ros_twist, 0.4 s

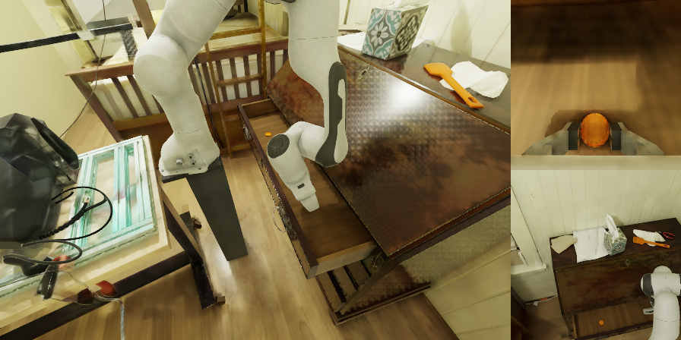R 332 -214 -90, 38 2 -92, -4 -100 -4, 30. Camera 69 -627 528, 14 68 -72, 95 -29 -9

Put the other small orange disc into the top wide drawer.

twist: {linear: {x: 0.000, y: 0.000, z: -0.001}, angular: {x: 0.00, y: 0.01, z: -0.01}}
gripper: {position: 0.026}
